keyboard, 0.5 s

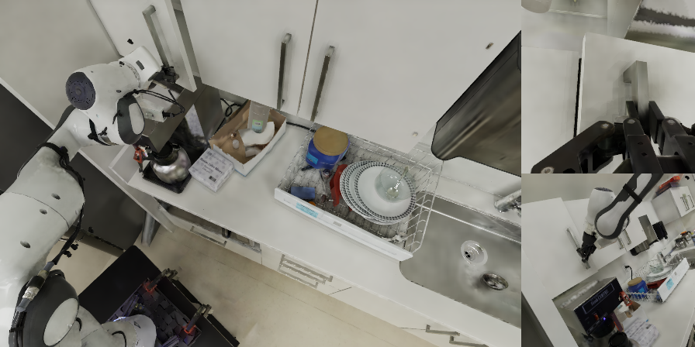R -285 617 658, 21 58 78, -96 -1 27, 15. Camera 1185, -1 89 45, 100 1 0

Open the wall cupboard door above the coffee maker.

> a53 r1 s44 i2 e4 x15
